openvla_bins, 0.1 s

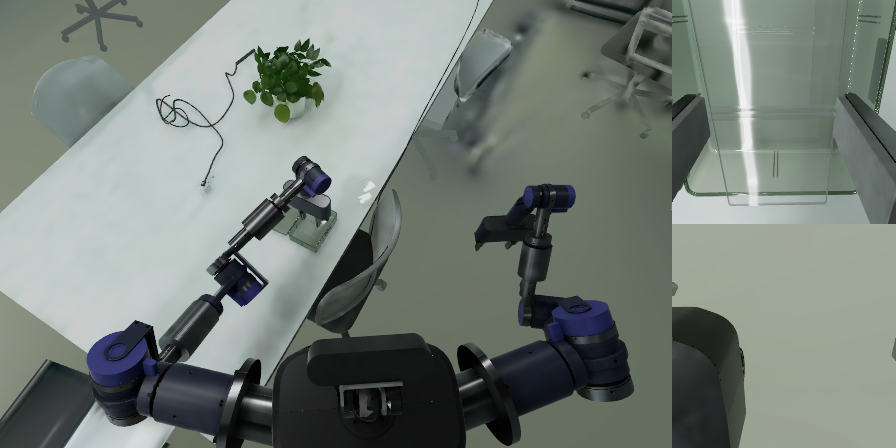R 502 72 1274, 3 45 89, 100 -6 -1, 90. L -86 -14 1368, 3 48 88, 87 42 -25, 51. Camera 1286, -2 -47 -88

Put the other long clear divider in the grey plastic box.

128 128 128 128 128 128 254 128 130 132 128 128 128 127
